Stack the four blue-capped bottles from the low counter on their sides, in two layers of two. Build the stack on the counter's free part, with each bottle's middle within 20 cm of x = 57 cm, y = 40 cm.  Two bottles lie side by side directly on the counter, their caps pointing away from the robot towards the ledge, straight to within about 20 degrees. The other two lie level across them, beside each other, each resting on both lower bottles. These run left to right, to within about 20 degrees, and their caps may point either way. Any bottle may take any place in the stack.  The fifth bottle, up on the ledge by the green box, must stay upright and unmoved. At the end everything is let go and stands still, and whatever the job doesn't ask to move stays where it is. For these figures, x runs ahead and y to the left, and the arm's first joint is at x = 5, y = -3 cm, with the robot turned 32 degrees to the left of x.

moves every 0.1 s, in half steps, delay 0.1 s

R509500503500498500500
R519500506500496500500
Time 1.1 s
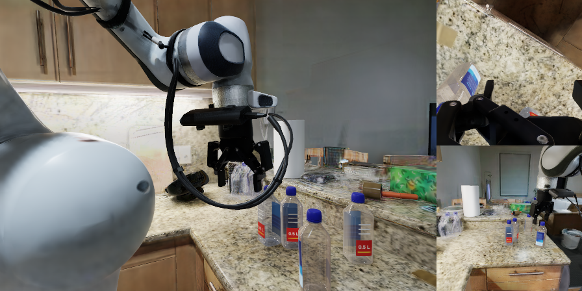C504 R514536374505600502420503560089e442440278

R547500516500488500500
R576498524500482500500
R617500535500472500500
R646502543501466498500
R669504550503460497500
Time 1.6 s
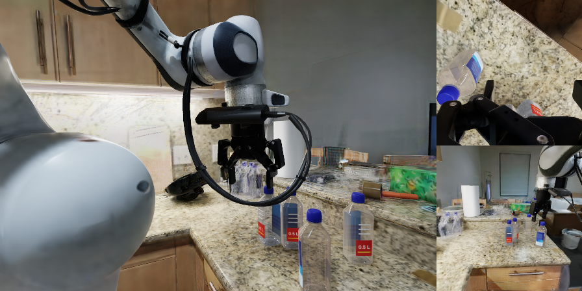C504 R523535377505600505415502553089e448437284

R679502552506456496500
R679502552510456495500
R673502556515456494500
R661502556525462496500
R654502552532466494500
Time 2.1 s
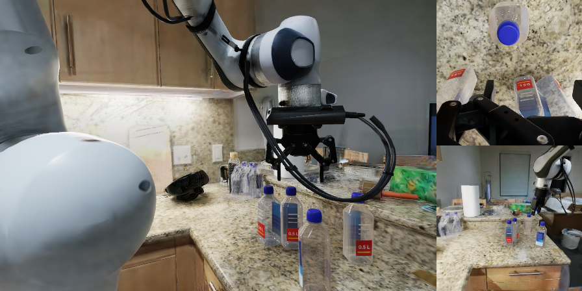C504 R557535385506599515404501528089e466433301

R642500543538472494500
R634500534540476492500
R624498527545482492500
R617498522547486491500
R606502517548490489500
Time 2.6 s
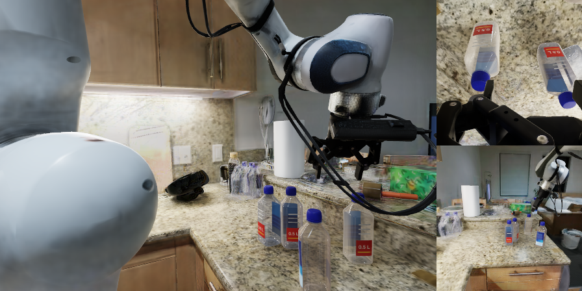C504 R578535390504592539401498515089e477434312

R599504512546492488500
R584506507541496491500
R570506505536496493500
R549504504527496494500
R535500503522496497500
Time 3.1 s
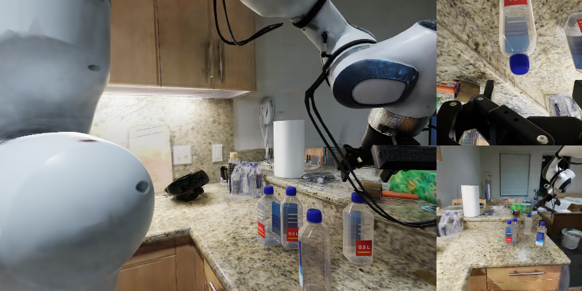C504 R593536391508577563401499514089e485437319

R521496505514496496500
R511494506509496499500
R506492506507496498500
R503492505506496500500
R503492503504496499500
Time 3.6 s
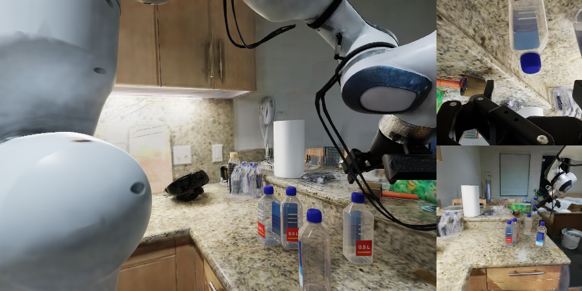C504 R596537391509574567401500513089e487438321

R504494501504496499500
R504496501
hold
hold
hold
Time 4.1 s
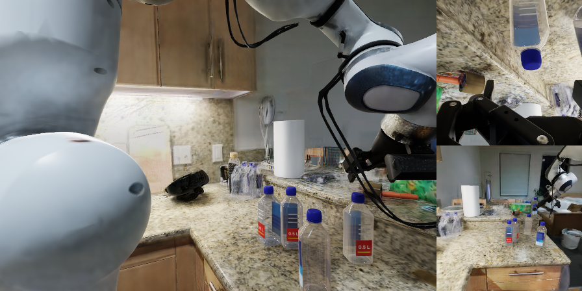C504 R597536391508572569401500511089e488438321

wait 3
R497510501
R495520503500498500500
R492550510500494500500
R490578516500492500500
R491614527500492500500
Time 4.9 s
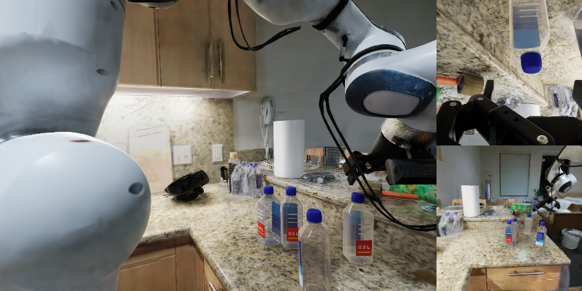C504 R596539392507572569400500510089e490440323

R492638535497494501500
R496638537
R503628535
R511600529
R515576524
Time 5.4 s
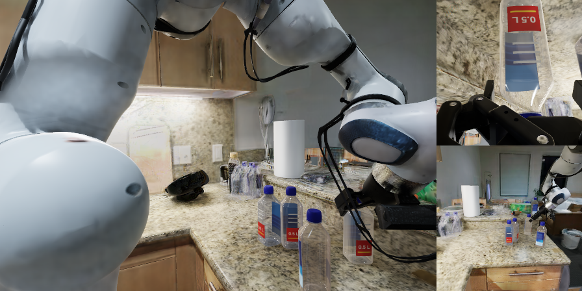C504 R594562398503571570400498506089e498446333

R516550516
R513532511
R511518504497502495500
R510510501497504495500
R507506498
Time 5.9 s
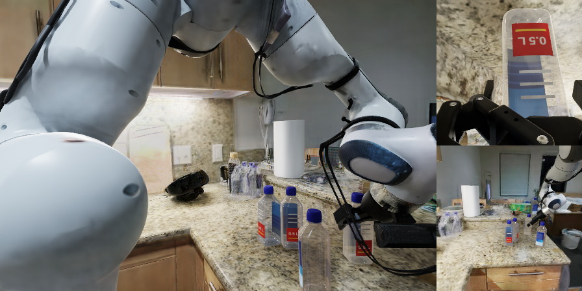C504 R595571401502571570400498505089e502451338

R504504499
R504506499497502497460
R503506499497502497460
R503506499497502497460
R501504498498502499460
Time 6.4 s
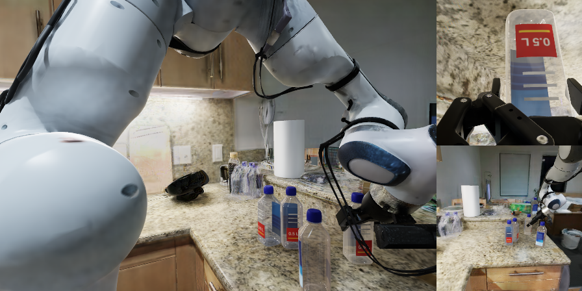C504 R596571401504572570400499506071e503452338

R499502497498502499460
R499502497500500500460
R499502497500500500460
R497502497500500500460
R497502497500500500460
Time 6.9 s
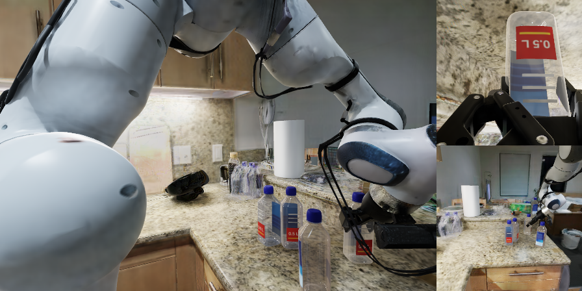C504 R596571402504572569400500506059e503452338

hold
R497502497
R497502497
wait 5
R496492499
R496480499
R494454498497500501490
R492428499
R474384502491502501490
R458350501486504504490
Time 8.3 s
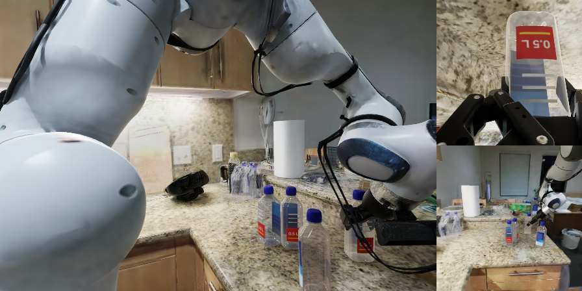C504 R596568401505573569400501506058e500450336

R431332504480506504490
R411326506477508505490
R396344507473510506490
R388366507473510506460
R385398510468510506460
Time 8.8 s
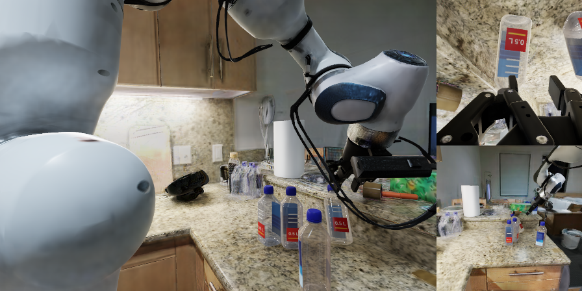C504 R586541403506582557400501509037e486439324

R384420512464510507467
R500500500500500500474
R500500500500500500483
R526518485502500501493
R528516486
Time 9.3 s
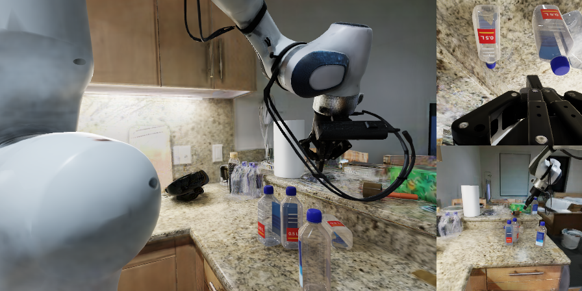C504 R573531406505588548400501509000e476434314

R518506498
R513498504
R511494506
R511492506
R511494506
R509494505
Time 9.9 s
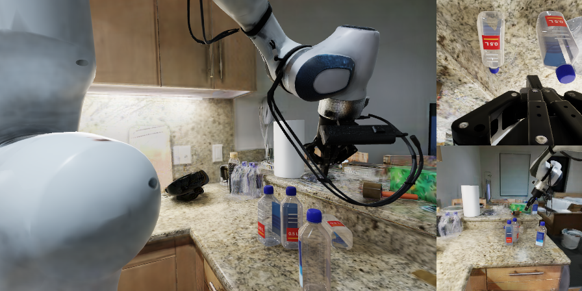C504 R575533404506588548400502509000e477435315

R505498504
R501500504
R497502503
R496500501
R496500499
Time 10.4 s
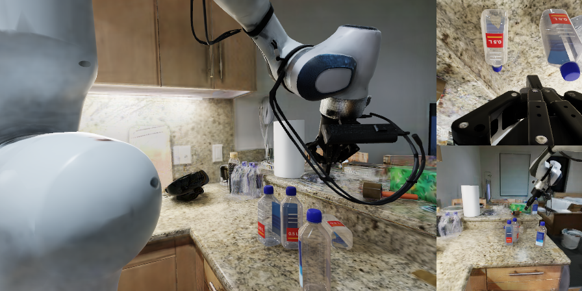C504 R577532405506588548400502510000e478435316

R496498499
R496498499
hold
hold
hold
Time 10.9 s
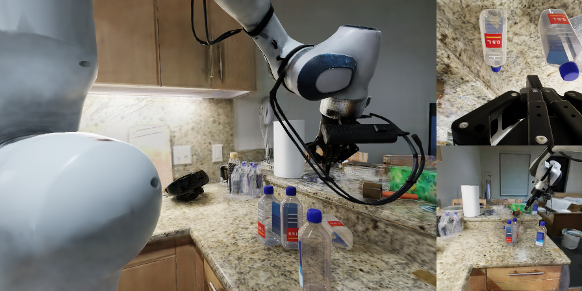C504 R576532405506588548400501509000e478435316

R504506501500502500540
R509514503500502500540
R526536511497502501540
R545558517496502501540
R567588527494500500540
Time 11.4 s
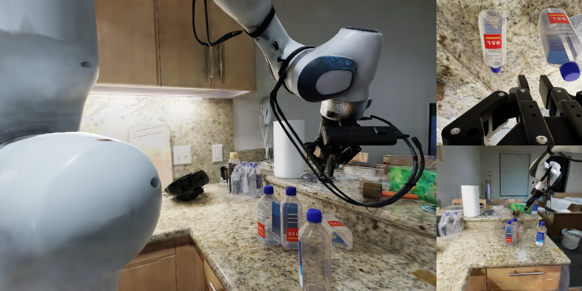C504 R577534405505588548401500511025e479436318

R585610535492498499540
R590612534492498497540
R588608532492498497540
R570582525495496496533
R554556522499496497524
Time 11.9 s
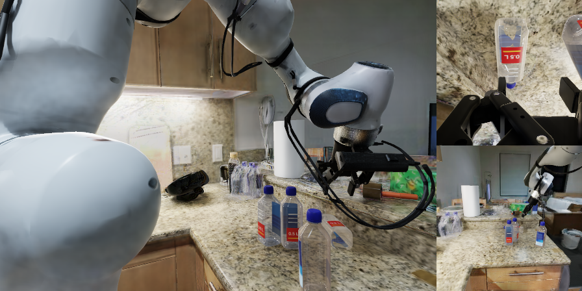C504 R588551410504589544401499512069e489442333

R533530515501496498516
R520510509503496499507
R511502504
R506500500
hold
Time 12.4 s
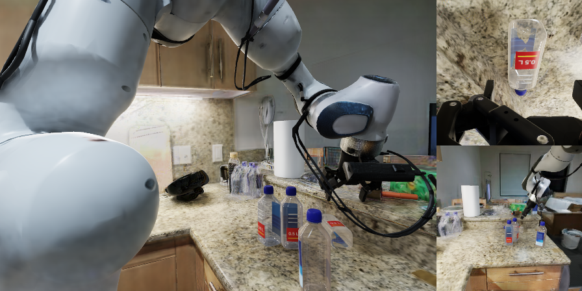C504 R593556413505590544401500512089e494447339

R501504498
R501504498
hold
hold
hold
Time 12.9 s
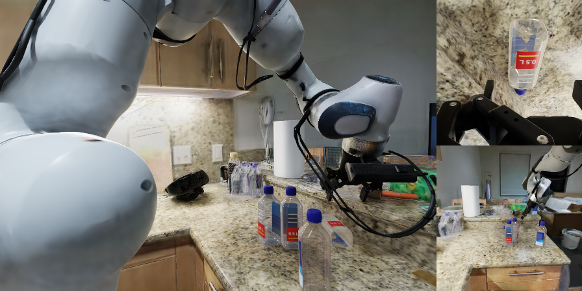C504 R594556412504589545401500510089e494447339

hold
hold
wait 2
R496510505499500497489
R493518508499500496489
R489542521499500496492
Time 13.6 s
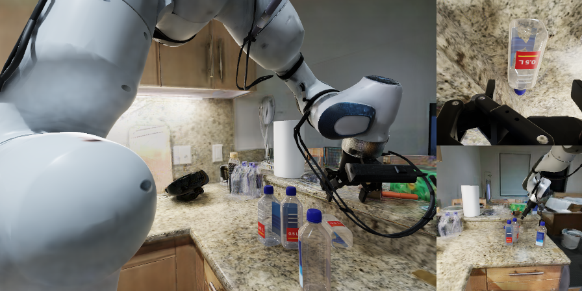C504 R593557413504589545400500510082e495448339

R490562530500500494500
R497590539498500493500
R506610546498500493500
R514610547498502493500
R522604547498502493500
